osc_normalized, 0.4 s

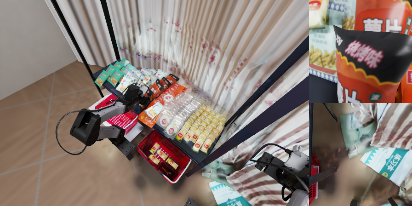R 275 -354 306, 45 1 -89, -1 -100 -1, 94. L 327 384 136, 82 23 -53, 14 -97 -21, 93. Camera -85 -67 867, 45 38 -81, 65 -76 0

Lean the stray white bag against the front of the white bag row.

[0.000, 0.000, 0.000, 0.000, 0.000, 0.000, -1.00, -0.002, 0.002, 0.004, -0.001, 0.000, -0.002, -0.99]
